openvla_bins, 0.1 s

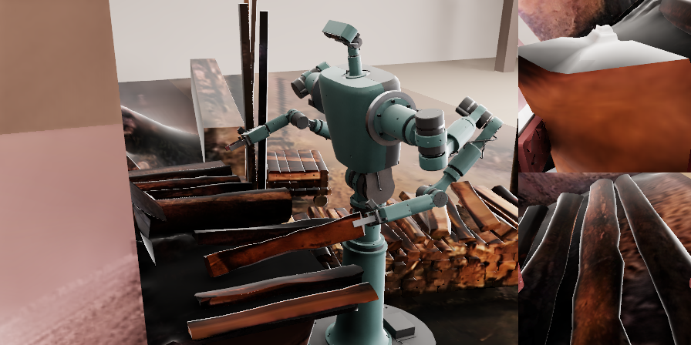R -109 -95 2293, -87 46 -17, -22 -5 97, 86. L 272 148 1708, -94 25 -23, -19 18 97, 36. Camera 823, 0 -94 -34

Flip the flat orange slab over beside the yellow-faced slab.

128 128 128 128 128 128 255 124 130 125 154 120 134 0
